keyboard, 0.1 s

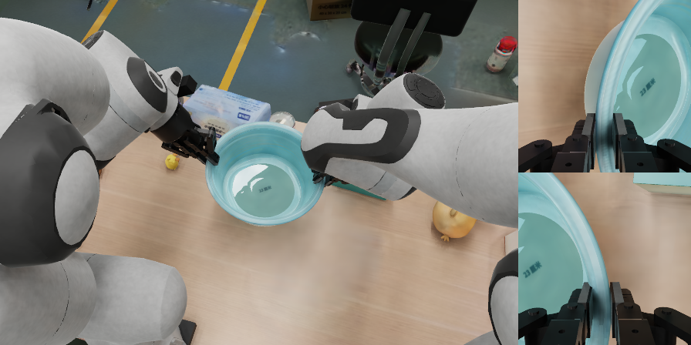R 131 803 465, -31 94 11, 92 33 -20, 12. L -104 794 509, 50 86 -8, 84 -51 -17, 12. Camera 968, 0 86 51, 100 0 0

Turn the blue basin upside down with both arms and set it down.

R> r13 w1 k2 j2 x12 L> r12 w1 k2 l1 x12
